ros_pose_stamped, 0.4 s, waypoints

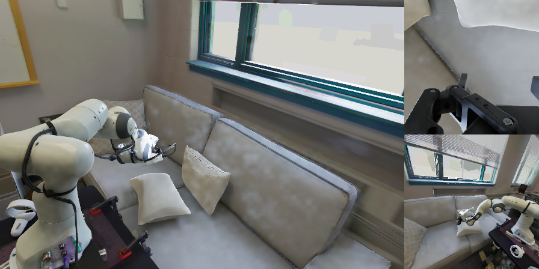R 619 506 171, 43 31 -85, -84 47 -25, 79. Camera -63 -677 1059, 61 65 -45, 74 -67 4
pose: {position: {x: 0.6188, y: 0.5056, z: 0.1710}, orientation: {x: -0.513, y: 0.814, z: 0.019, w: 0.273}}
gripper: {position: 0.0792}

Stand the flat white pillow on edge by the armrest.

pose: {position: {x: 0.6210, y: 0.5087, z: 0.1654}, orientation: {x: -0.527, y: 0.804, z: 0.006, w: 0.277}}
gripper: {position: 0.0789}
